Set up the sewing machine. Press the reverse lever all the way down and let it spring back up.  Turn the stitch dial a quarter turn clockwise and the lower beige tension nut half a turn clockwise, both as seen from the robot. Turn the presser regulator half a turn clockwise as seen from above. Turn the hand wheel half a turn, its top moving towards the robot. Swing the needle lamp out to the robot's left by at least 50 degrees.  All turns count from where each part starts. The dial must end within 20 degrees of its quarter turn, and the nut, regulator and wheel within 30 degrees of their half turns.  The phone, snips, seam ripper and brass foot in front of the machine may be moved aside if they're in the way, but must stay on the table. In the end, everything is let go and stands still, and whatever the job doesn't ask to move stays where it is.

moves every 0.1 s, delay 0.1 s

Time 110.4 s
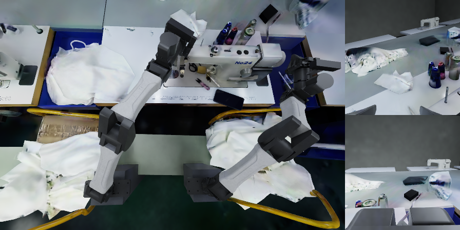C576 R645628358510484598599498489000 L513629372542508590589517457074

R490537520496498505500 L480458462502502501500
R495548508492499508500 L473453456501502501500
R498538504493500507500 L470449456501502500500
R498525501495499505500 L468461464500500498500
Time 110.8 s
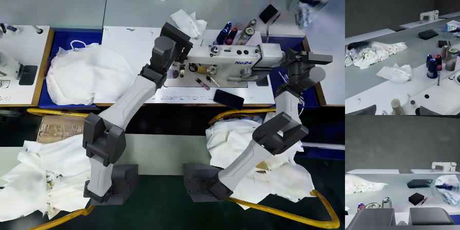C576 R641633365507485599600498493000 L507626361542515590588518456074

R496521500496499504500 L467479471497499498500
R496526492496499505500 L467507477493497497500
R496530484495499505500 L467528479489496496500
R495533477494498506500 L468541480487495495500
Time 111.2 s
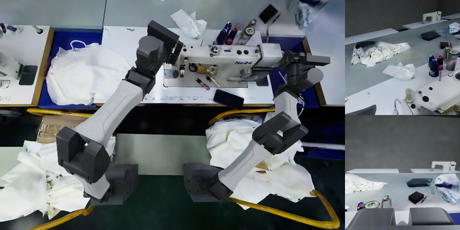C576 R641634364508484598600498492000 L497622354539517590590515458074

R494535474492498508500 L469541482488495493500
R494536476492498508500 L473535484492495492500
R493539479491497509500 L477527487495495492500
R494531486492497508500 L484518490499496492500
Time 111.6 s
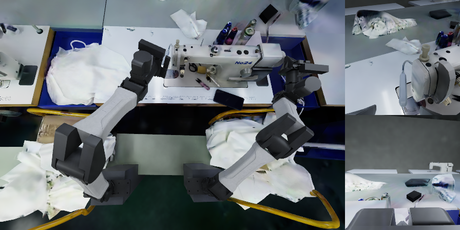C576 R641636357509483598600497491000 L486645348532535588593506464074

R495523491493497507500 L490512494501497493500
R497502490494499507500 L499509503503499495500
R499483487494501507500 L505510510503500496500
R499477501495501506500 L510511519502501497500
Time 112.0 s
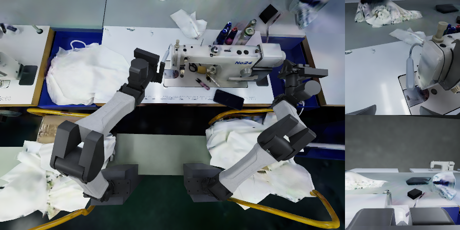C576 R642639354508485599600499492000 L482653347530538588594502467074

R498469518498500503500 L513512526
R496468532502499499500 L513501528503501498500
R495476540505498497500 L512493526504502498500
R490508532 L504490520503502498500
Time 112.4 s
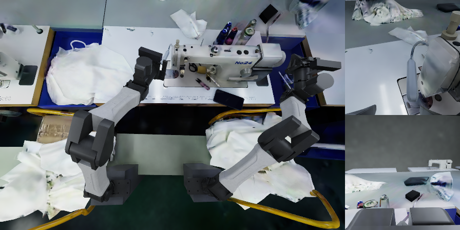C576 R644628358509484598600499490000 L485659354530537588595501467074

R491536521496498504500 L498492517502502499500
R495545509492499507500 L488497512
R497536504493500506500 L482502509
R498523501496500504500 L477504509
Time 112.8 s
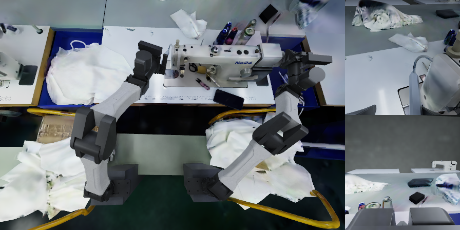C576 R641633365507485599600500493000 L486656360532534588594500467074

R497521500496499503500 L474504513498501501500
R496526493495499504500 L472504519
R496530485495499504500 L472504522
R495533477494499505500 L477502524
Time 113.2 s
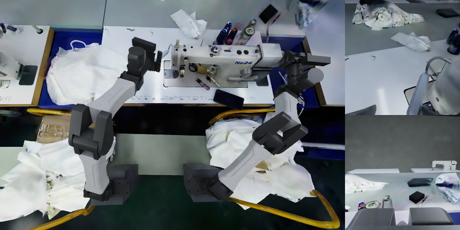C576 R641634364507484598600499493000 L479657365533536588594498466074

R494535474492498506500 L482501525500500502500
R494536476492498507500 L488499523
R493539480491497508500 L493498521501500501500
R494531486492497507500 L496497514
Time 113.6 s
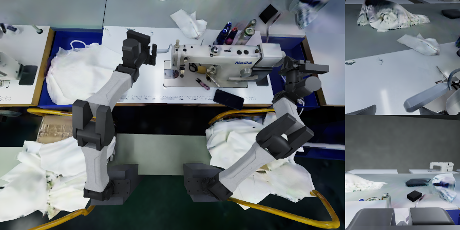C576 R641636357508483598600498491000 L474657373531536588595499467074

R495523491493498506500 L498496510502501501500
R495501490494498505500 L496486497
R495481487495498504500 L494477488503501500500
R498481479492498503540 L491470470
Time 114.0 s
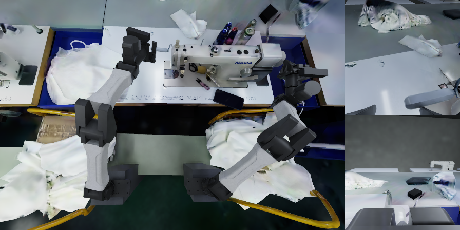C576 R642639354508485599600499492000 L473658376530536588595499468074

R500479472492499501540 L490459456503500500500
R499484470491499499540 L492444444505501500500
R497492472491498499539 L494433440508501499500
R494501479492497499528 L497436438509501499500
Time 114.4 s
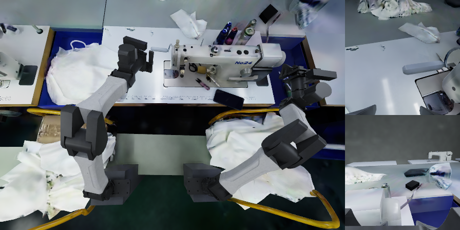C576 R644637346511495599599501490052 L469657359530544585595498468074

R491507485493497500517 L498445439508501499500
R489503491495497500500 L502459451507501500500
R490494495498497499500 L503470462505501500500
R491484497500497498500 L502480479505501500500
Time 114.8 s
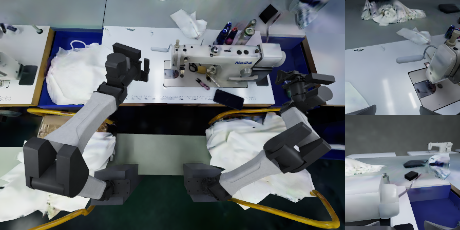C576 R644644342511503599599503489074 L468644341530541586594499467074

R492479498502497497500 L500487488504500500500
R492479498502497497500 L500490493503500500500
R492479498502497497500 L500488495504500500500
R493480498502497498500 L501487495504500499500
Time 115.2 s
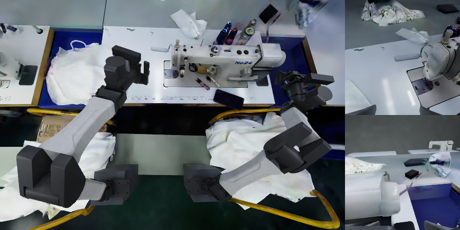C576 R643643342510504599599502490074 L468643338530541586594499467074

R495486499 L501487495504500499500
R497497500 L501487496504500499500
R499506500 L502487499504500499500
R500509500 L502491501503500500500
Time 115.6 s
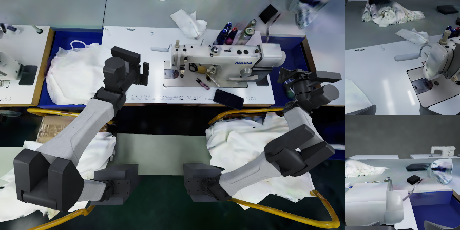C576 R642637341508501600600499492074 L468641337530540587594500467074

R501508500 L501497500
R501508500 L500502500
R501507500 L499503500
R501506500 L499503500
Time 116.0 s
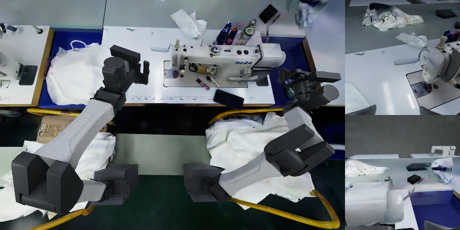C576 R642637341507501600600500493074 L468639337530537588595500467074

R501506500 L500503500
R501506500 L500503500
R501506500 L500503500
R501506500 L500503499
R501506500 L500503500
R501506500 L500503500
R501505500 L500502499
R501503500 L500503499
L500502500
L500502500
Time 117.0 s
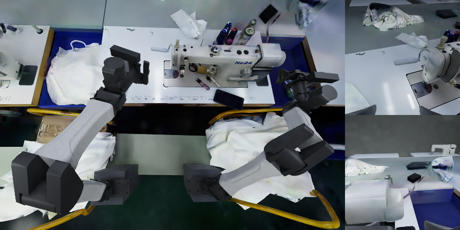C576 R642639341507502600600501493074 L468639337530537588595500467074

L500502500
L500502499
L500502499
L500502500
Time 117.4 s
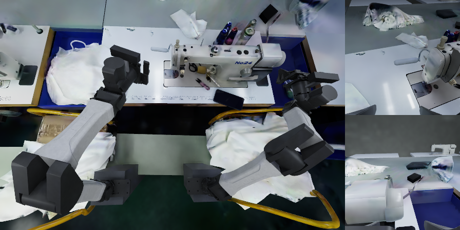C576 R642639341507502600600501493074 L468639337530537588595500467074

L500502500
L500502500
L500502500
L500502500
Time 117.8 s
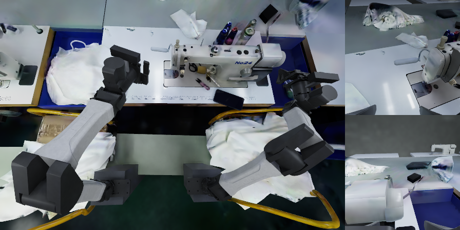C576 R642639341507502600600501493074 L468639337530538588595500467074

hold
hold
hold
hold
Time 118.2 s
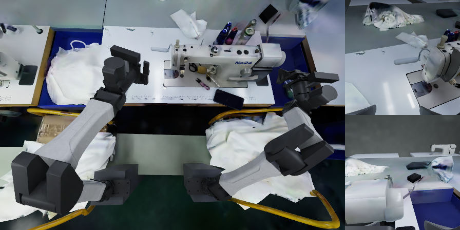C576 R642639341507502600600501493074 L468639337530538588595500467074

done
